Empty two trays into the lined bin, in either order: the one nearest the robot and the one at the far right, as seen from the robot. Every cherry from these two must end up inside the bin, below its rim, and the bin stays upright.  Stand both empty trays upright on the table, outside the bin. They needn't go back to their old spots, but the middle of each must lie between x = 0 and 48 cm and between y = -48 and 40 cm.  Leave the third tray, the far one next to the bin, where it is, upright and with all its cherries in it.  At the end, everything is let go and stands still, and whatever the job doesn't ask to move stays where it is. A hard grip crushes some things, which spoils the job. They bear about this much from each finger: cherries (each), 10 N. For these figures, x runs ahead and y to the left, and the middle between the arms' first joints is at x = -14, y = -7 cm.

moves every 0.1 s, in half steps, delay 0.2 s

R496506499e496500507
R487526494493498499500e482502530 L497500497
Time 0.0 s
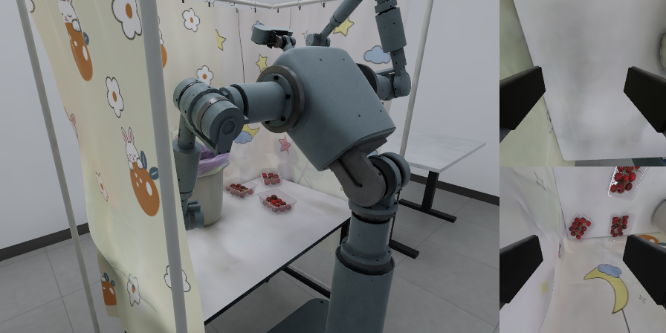C520 R559564602477595521425496434087e603434526 L401636486501600500576500565087e440613433

R475554486486496498500e463508561 L497500497
R467580480479496497500e447516589
R462602470473496498500e435528613
R462622462470498498500e427544627
R465636452466500497500e422564636
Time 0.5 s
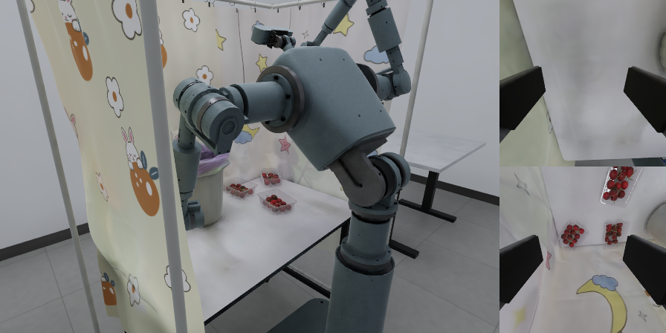C520 R552580599477597507427488432087e593438542 L401636486501600500576499565087e441613433

R471646441464500496500e421582641
R479650435464502496500e427600637
R490650428466506494500e435614628
R500644426468508494500e445620613
R509632426471508494500e455622598
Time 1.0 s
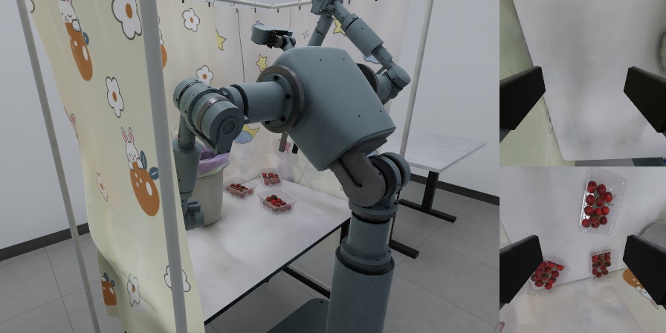C520 R545616584480596478426471439087e576458574 L401636486501600500576499565087e441613433

R515616431474510493500e466616579
R518596439480508493500e476600561
R518572452485506495500e485578542
R512542471491504498500e492546525
R506516490e498518509
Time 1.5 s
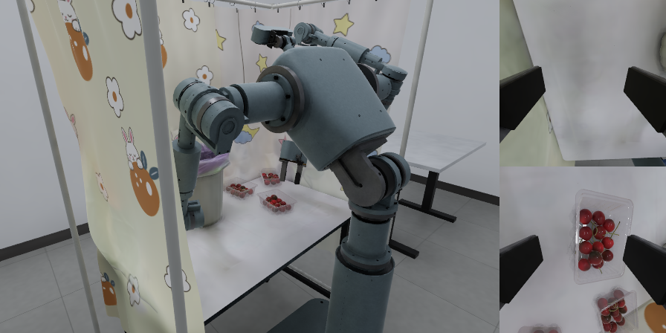C520 R547643568482590461421463451087e567482593 L401636486501600500576499565087e441613433

R501504498
hold
hold
hold
R500512497500502500460
R495522496500502500460
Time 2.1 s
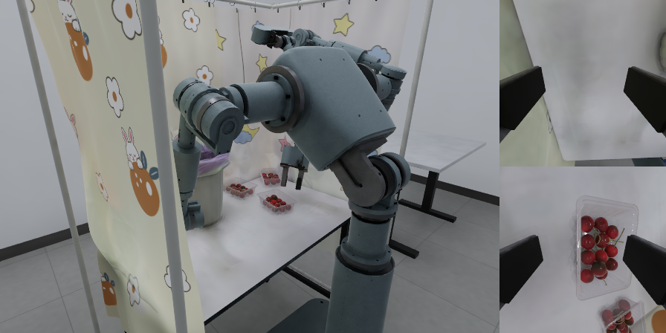C520 R548646567482590460421463452087e566488596 L401636486501600500576499565087e441613433

R495526493498502499464
R497518495498500499483
R497520495500500500492
R494526498e503526515
R494528495
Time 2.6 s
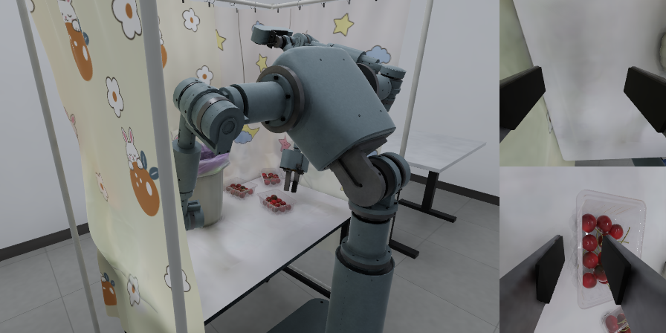C520 R547651566482590460420463453037e565493598 L401636486501600500576500565087e441613433

R497518495
R498518496500500500490
R495524496500500500490
R494528495498500499495
R497520497
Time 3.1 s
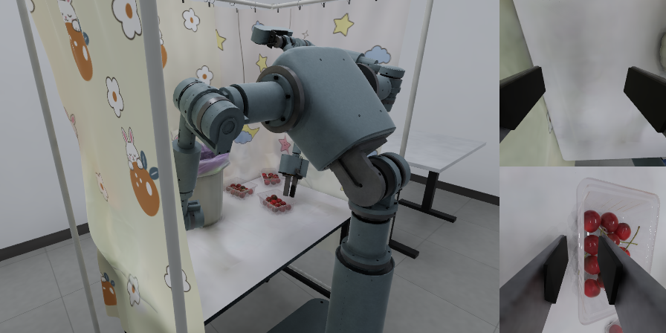C520 R545657565482590460420463453028e564498600 L401636486501600500576500565087e441613433

R500508500500500500479
R500502500500502500480
R500500500500502500494
hold
hold
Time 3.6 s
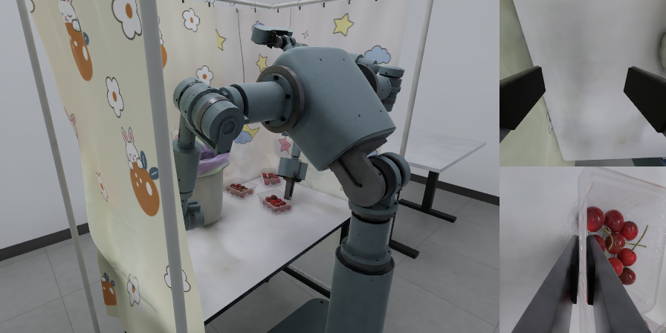C520 R544659565482590460420463453006e563501600 L401636486501600500576500565087e441613433

hold
R500486500
R500472500
R496450502
R495434503
R489410504
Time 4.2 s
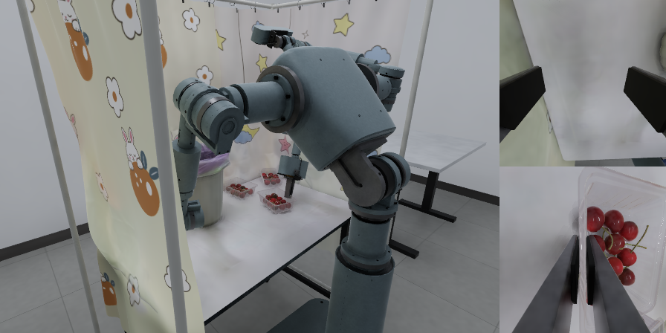C520 R544654564482590460419463454006e564494597 L401636486501600500576500565087e441613433

R485394505
R477388509e521396439
R472390511e526404436
R465390510
R460394510
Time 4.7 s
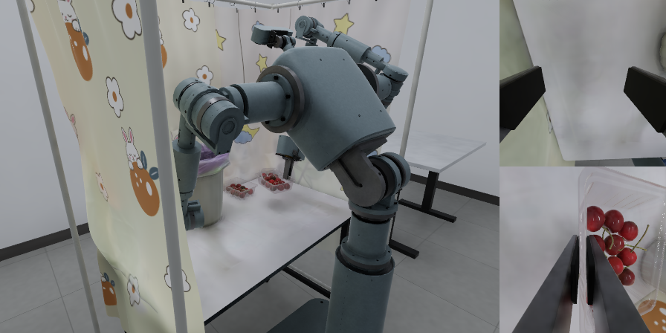C520 R540628565482590460419463454005e567472584 L401636486501600500576500565087e441613433

R451398511
R446400511501498498500e522446437
R438406508e520458449
R429410503500498497500
R423416500
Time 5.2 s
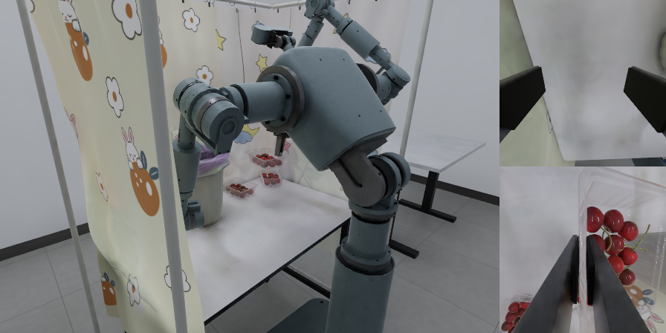C520 R528601567483590459419464454005e571456567 L401636486501600500576500565087e441613433

R419420499500498497500e504488477
R416424494500498494500e504494493
R411426487
R412432480500500497500
R413434478498500496500
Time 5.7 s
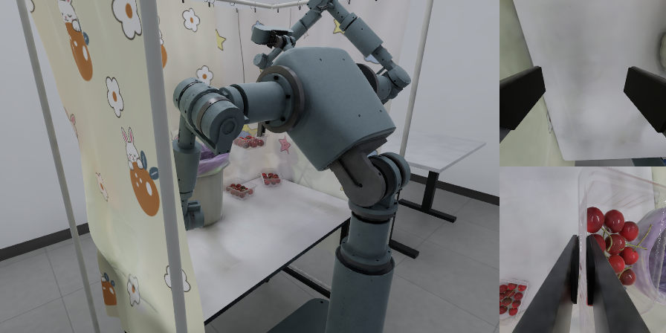C520 R507580565488590458417467454005e570453559 L401636486501600500576500565087e441613433

R421444475e489514509
R433452474500498497500e494512519
R449460477
R460472482
R481486489e501504511
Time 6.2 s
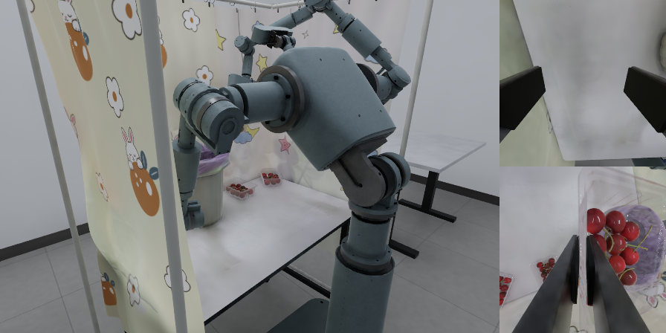C520 R488565559490590457417469454005e567456557 L401636486501600500576500565087e441613433

R494496498e505502515
hold
hold
hold
R497502492496502499500e496504505
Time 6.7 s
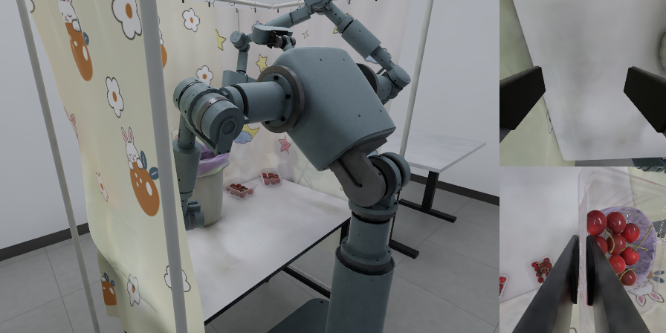C520 R486564557491590457417469454005e565458559 L401636486501600500576500565087e441613433

R493510468483510496500e490516518
R487518439464518490500e480534538
R481520415448524484500e472554555
R474514401435530478500e467572566
R465502399424534472500e466588574
R458486408417536468500e466604576
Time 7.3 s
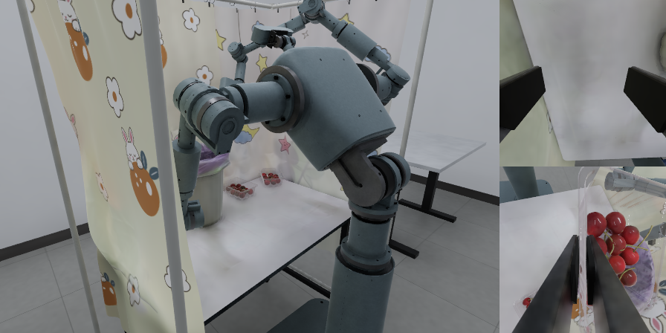C520 R482567540489570429407468482005e560469569 L401636486501600500576500565087e441613433

R452472427412536464500e472614573
R447464454411534463500e475624569
R442464485411530466500e482630561
R443468514412528467500e488630551
R449478538420524468500e496622541
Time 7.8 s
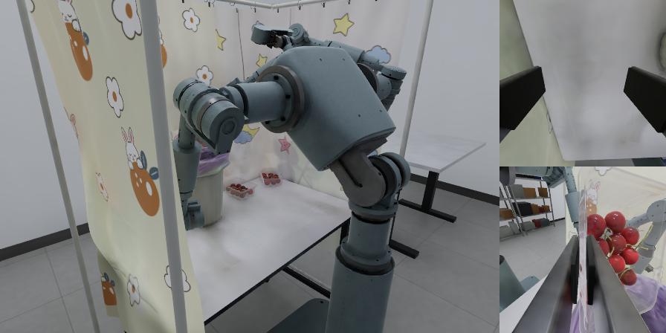C520 R468558523474503404404506527005e554496586 L401636486501600500576500565087e441613433

R457490553430520474500e502608531
R466498558443518480500e505590522
R477506549458512485500e505568515
R488506529475506492500e502542507
R495504512490504497500e502516501
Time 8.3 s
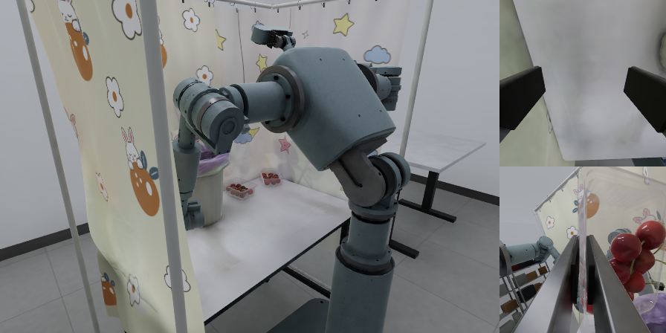C520 R458555535453458422414544528005e553521594 L401636486501600500576500565087e441613433

hold
hold
hold
hold
hold
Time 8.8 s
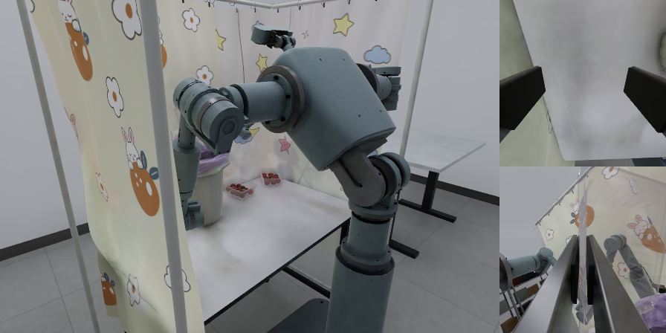C520 R457555537452455425415546527005e553525595 L401636486501600500576500565087e441613433

hold
hold
hold
hold
R504500498504500501500e500494500
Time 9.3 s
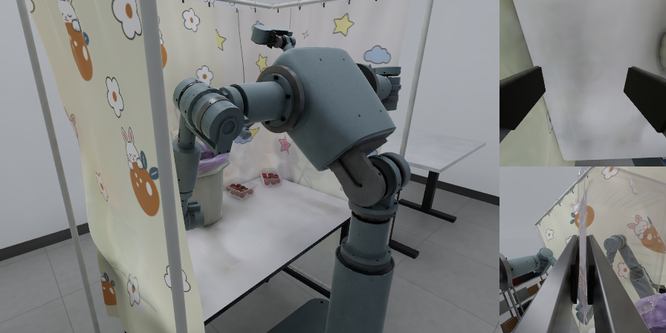C520 R457555537452455425415546527005e553524595 L401636486501600500576500565087e441613433

R511504494516502503500e505472504
R521506491529502506500e512444508
R533508492540504508500e521418510
R548512496553504512500e530394508
R564516505562502514500e540378503
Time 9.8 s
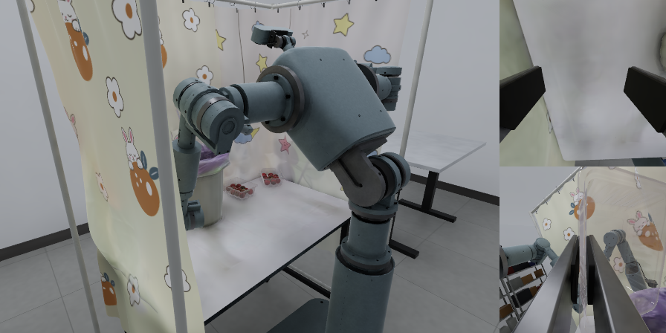C520 R461557535451468419414536537005e556513595 L401636486501600500576500565087e441613433

R576518515565502516500e549370495
R588520523567500520500e559368487
R597518531568498522500e566370478
R602516535565496519500e572376472
R602512538560492520500e573390468
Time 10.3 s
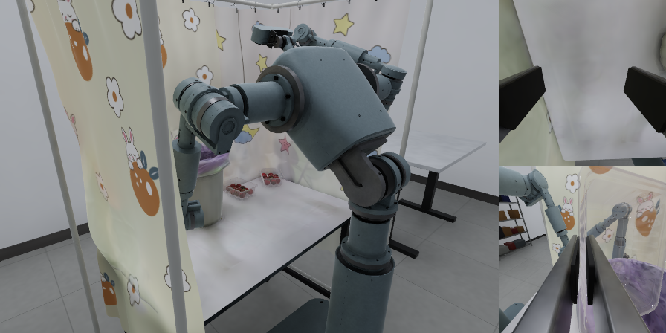C520 R482563539452513413412494547005e569483594 L401636486501600500576500565087e441613433

R595508534552492519500e568408466
R582504531544492514500e560426467
R563502522531494510500e546446474
R535500514518496507500e527470484
R515500505507498501500e511488494
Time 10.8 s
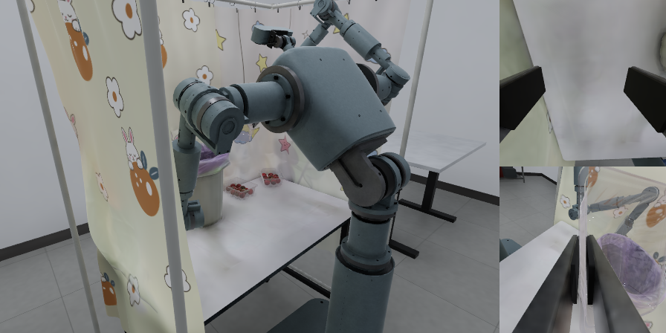C520 R505567547453543423413462531005e583461587 L401636486501600500576500565087e441613433

hold
hold
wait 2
R502516504503500500500e498506506
R508564515513496500500e484522515
R521624528527492499500e465542525
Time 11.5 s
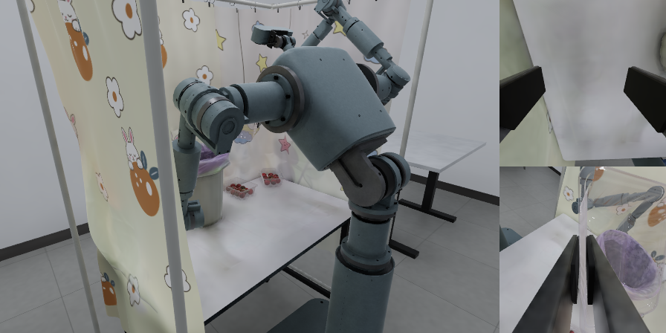C520 R507568548454546424413460529005e585461586 L401636486501600500576500565087e441613433

R540674537538486499500e453562533
R558706540544476498500e445580540
R575720541547468498500e441594539
R589718537548460499500e443602536
R596702532545456499500e448602529
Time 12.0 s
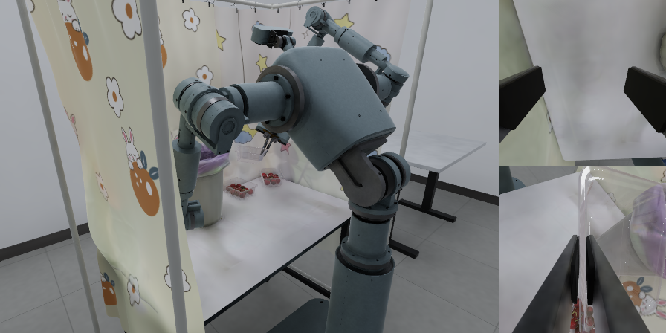C520 R518613559465571439411454497005e575475593 L401636486501600500576500565087e441613433

R593674524537454500500e456600523
R582642518530458502500e464588517
R563606509523466501500e475568510
R540562503513480500500e485542505
R514522499503492500500e495518503
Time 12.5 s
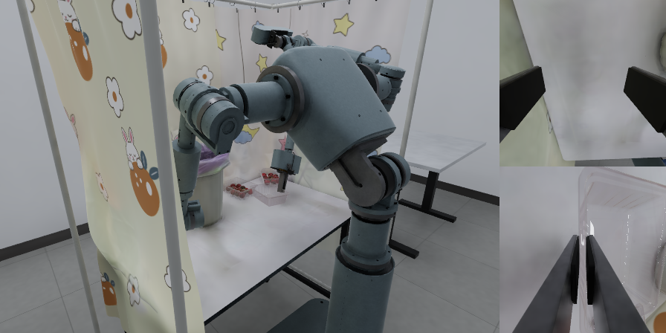C520 R540656567484589458423462449005e565496599 L401636486501600500576500565087e441613433

R503504500
hold
hold
hold
R501500498500500500519
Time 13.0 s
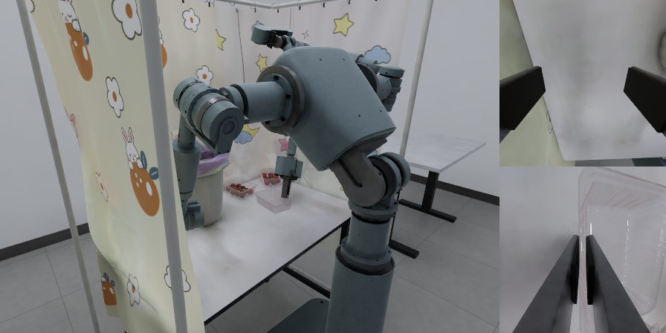C520 R541658567485590458424463446005e563500600 L401636486501600500576500565087e441613433

R500500500500500500519
R500500500500500500507
hold
hold
hold
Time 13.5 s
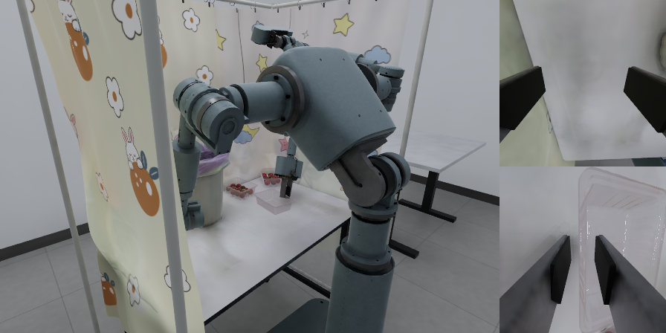C520 R541658567485590458424463446025e564500600 L401636486501600500576500565087e441613433

R502492501500500500510
R503482503500500500510
R506464505
R509450508
R508454509
R506462508
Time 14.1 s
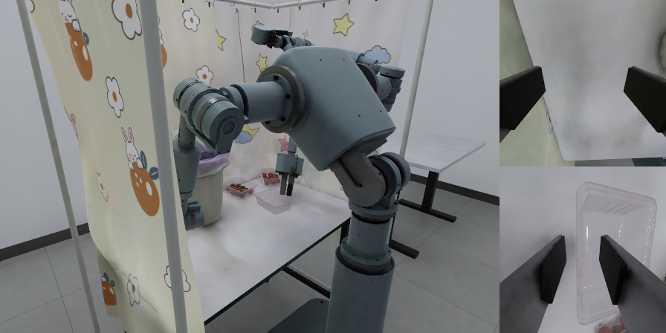C520 R543652567486590458425462446035e565496599 L401636486501600500576500565087e441613433

R503480505
R500494503
hold
hold
R499504507504498501500e500500500
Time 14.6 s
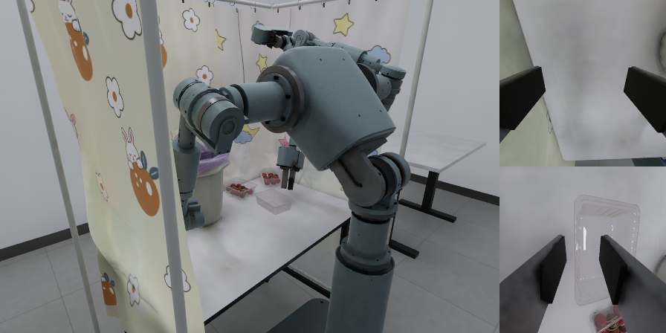C520 R544647568486590458425462446035e567490597 L401636486501600500576500565087e441613433

R499514526515488507500e497500497
R500522550526474512500e491500492
R496528573538462514500e486498488
R491528590548454515500e483500486
R485518600554446517500e482498482
R478506605556440514500e480498480
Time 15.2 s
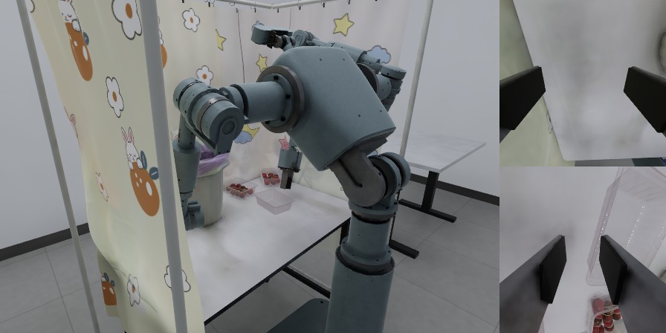C520 R542653584483597482446475419035e565490596 L401636486501600500576500565087e441613433

R471494607559442511500e479500479
R466484598556444509500e480500480
R465474581550446506500e483500483
R468470568544456504500e486500485
R475474547533468502500e489500488
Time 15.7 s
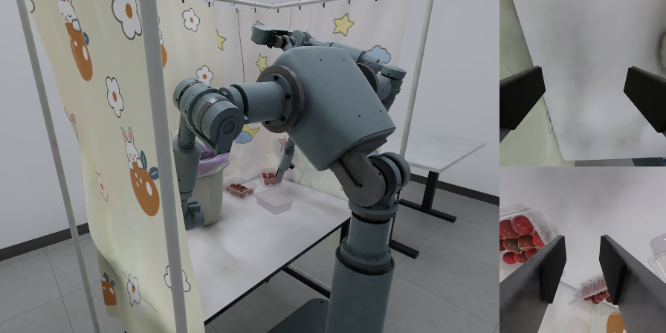C520 R534651611472594521498521402035e560489591 L401636486501600500576500565087e441613433

R485484527520482501500e492500493
R494494510508492499500e497500497
hold
hold
hold
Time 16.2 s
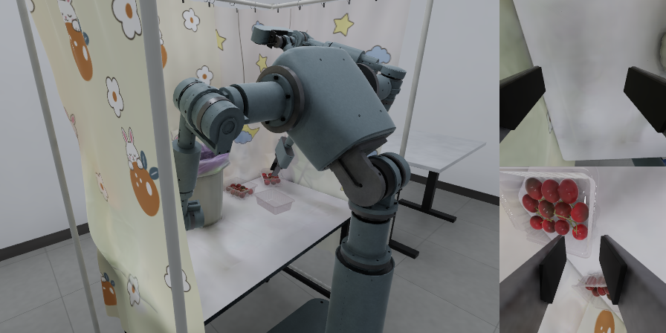C520 R531647618467589532513538408035e558490589 L401636486501600500576500565087e441613433

hold
R502512501
R500524503500502500500
R500526503
R500526503e510526525
R502528504500502500500e514528530
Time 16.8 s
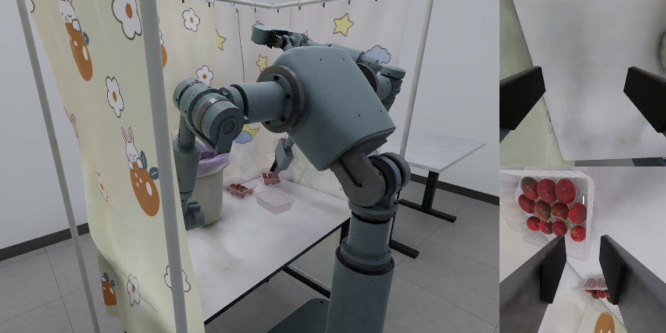C520 R530650619467589532512538408035e558493591 L401636486501600500576500565087e441613433

R502528504
R499528504500502500491
R500528506500500500491
R500528506e512528523
R502516504500500500479e511516518
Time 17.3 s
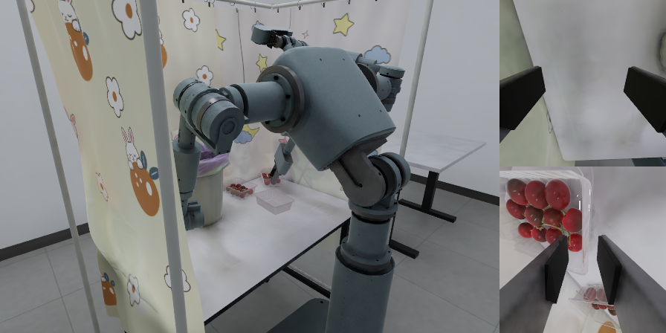C520 R530657620467589533511538408028e559499595 L401636486501600500576500565087e441613433

R502504501499502502479
R501500498498502499494
hold
hold
hold
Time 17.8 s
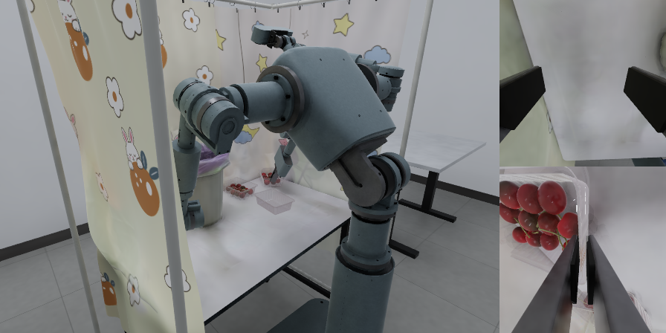C520 R530659621468589533511538408006e560501597 L401636486501600500576500565087e441613433

R497490495
R495478488
R490458478e505460485
R486442470e505446478
R479422460500494503500
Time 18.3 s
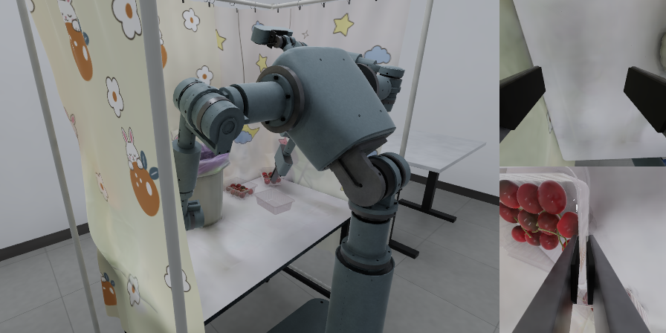C520 R530655618468589532511538408005e560496593 L401636486501600500576500565087e441613433

R474410454502488501500
R469406453502486501500
R467406453502484501500
R464406453500480500500
R461408453501478498500e524416429
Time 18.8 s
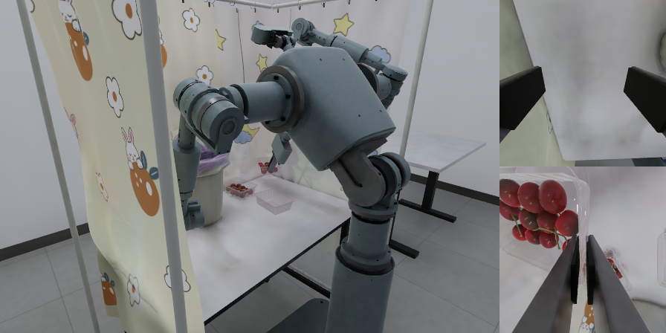C520 R524633606464589529519538409005e562476581 L401636486501600500576500565087e441613433

R457408455503478500500e527424426
R454410452500480503500
R452412451500476503500
R452414448499476502500
R449418449494476500500
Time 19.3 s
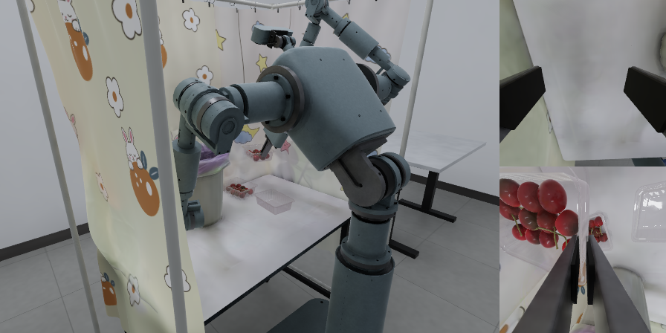C520 R513611592459589520538537415005e567457562 L401636486501600500576500565087e441613433

R446418449493474499500
R446420449493474499500
R446422446492476501500
R445424445492476501500
R445426442491476498500
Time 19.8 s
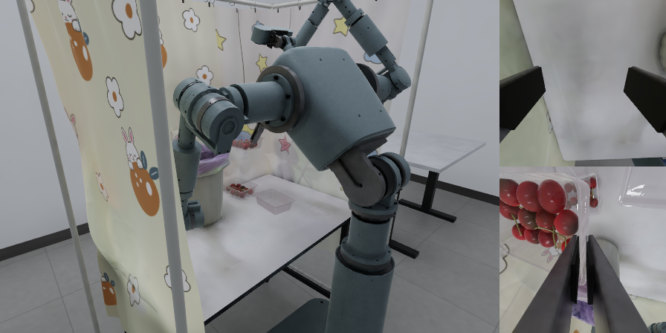C520 R501591577458591503558529424005e573448545 L401636486501600500576500565087e441613433

R443430441490476497500e522488505
R441430439490476497500e522492527
R441430436489476498500
R443434435490478497500
R443436435491480495500
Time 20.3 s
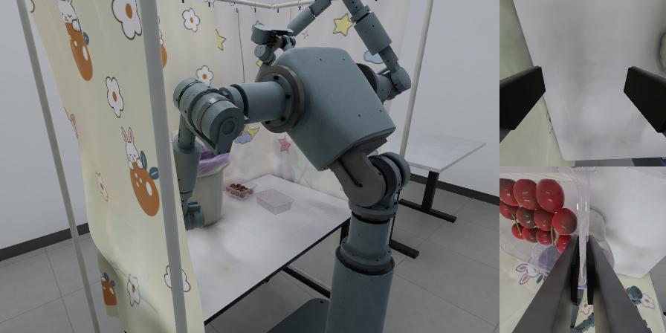C520 R486572560462591485574520436005e577445543 L401636486501600500576500565087e441613433

R444436433493482496500e492512525
R449444440494484498500e493512536
R453450444493486499500
R466464457494490498500
R473474467497494497500
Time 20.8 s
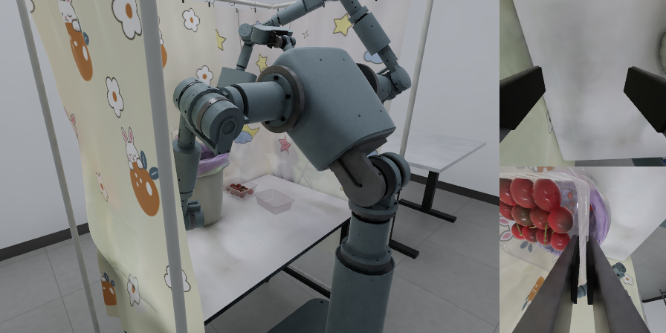C520 R472556544468591473584514448005e575447546 L401636486501600500576500565087e441613433

R486486483e497506519
R497496495e505502522
hold
hold
hold
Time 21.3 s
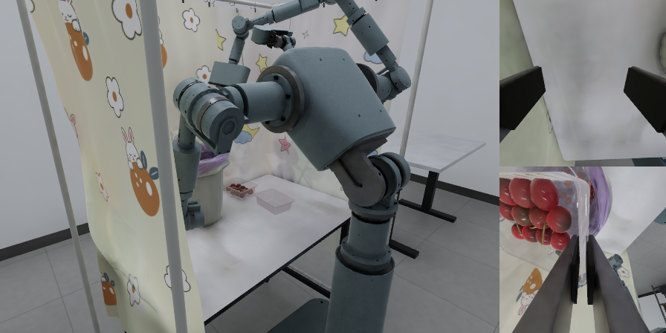C520 R469553539470591471586512450005e572449549 L401636486501600500576500565087e441613433

R499504492496502499500e498504506
R498510477480508496500e490512523
R497514461462516492500e482524545
R492516445446524486500e477540567
R487510439432530481500e471554583
R478500439422532478500e469568592
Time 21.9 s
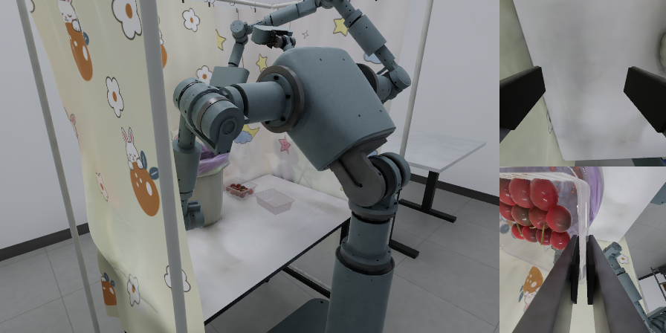C520 R468555531472583452580493440005e570455558 L401636486501600500576500565087e441613433

R469488453416536475500e470582596
R461478472412538474500e475592597
R453472496412536474500e479602592
R449472522414534474500e484606584
R449476544420532476500e490602573
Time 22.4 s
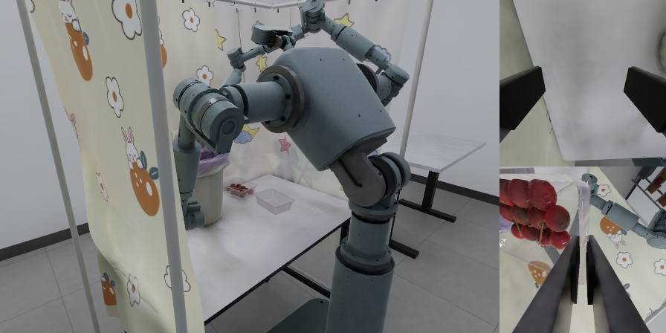C520 R459550520463535414551430449005e563475580 L401636486501600500576500565087e441613433

R453484557430530480500e496594560
R462496562443524483500e499580547
R473500556458518488500e501562533
R484504534475512492500e501536520
R494502513490504497500e499514507
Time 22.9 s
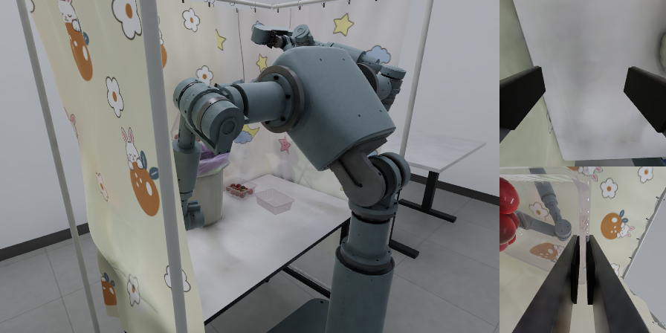C520 R448546534444492418528405489005e561496595 L401636486501600500576500565087e441613433

hold
hold
hold
hold
hold
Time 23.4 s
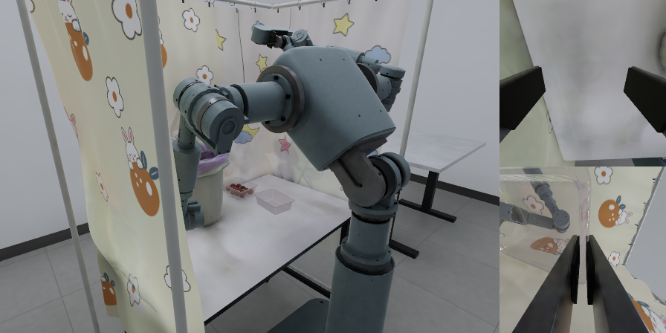C520 R448546536442490419527404493005e561499597 L401636486501600500576500565087e441613433

hold
hold
R501500498504502501500e503490500
R507498498517504504500e514464496
R516498500533508507500e528430489
R526498504551512512500e543400481
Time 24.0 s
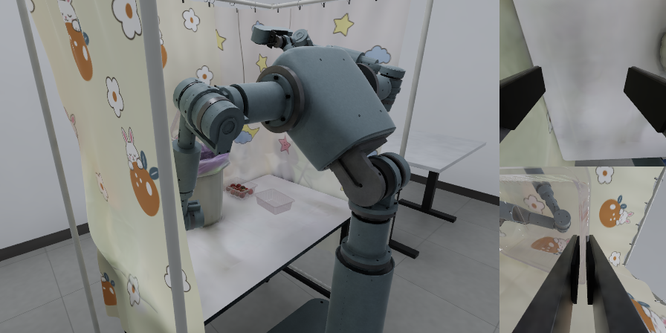C520 R448546535441493419528405488005e564494595 L401636486501600500576500565087e441613433

R539498510561512515500e558380473
R552500519568512516500e571374461
R566506530572512514500e581374451
R575508538572510512500e586382442
R578508544569508509500e585398441
